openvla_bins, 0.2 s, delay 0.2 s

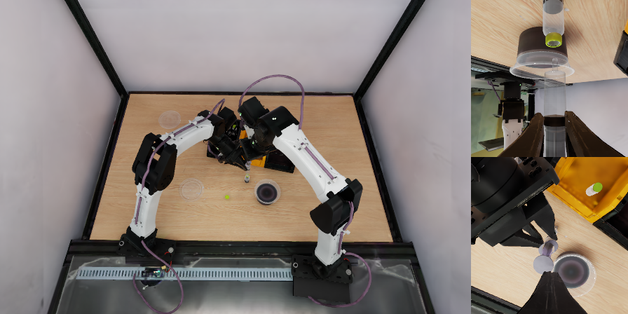R 56 -12 853, -16 30 94, 91 -32 26, 0. L 37 33 951, 67 67 33, 54 -74 40, 15. Camera 968, 0 -49 -87

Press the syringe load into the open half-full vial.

127 128 128 128 128 128 0 128 128 128 128 128 128 0
